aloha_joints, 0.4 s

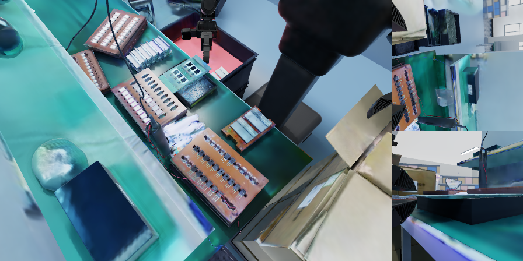R joints 54 -58 -14 -101 -113 33 53, 265 -312 37, 68 74 -1, -1 0 -100, 12. L joints 33 48 79 -151 104 59 13, 371 328 355, 92 -27 -27, -28 -96 -1, 94. Camera 780 220 757, -30 -35 -89, -75 66 -1
[0.582, 0.834, 1.381, -2.636, 1.819, 1.027, 0.224, 1.00, 0.945, -1.007, -0.243, -1.759, -1.974, 0.568, 0.924, 0.13]

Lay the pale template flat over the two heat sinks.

[0.582, 0.834, 1.381, -2.636, 1.819, 1.027, 0.224, 1.00, 0.913, -1.012, -0.224, -1.747, -1.978, 0.569, 0.919, 0.00]
